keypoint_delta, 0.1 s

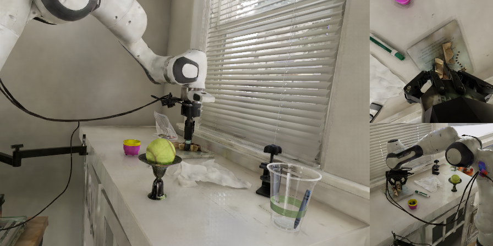R 30 209 920, 0 100 0, 8 0 100, 35. Camera 241, 1 13 99, 100 -9 0

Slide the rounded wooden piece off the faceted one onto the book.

R499499499499500494499500503
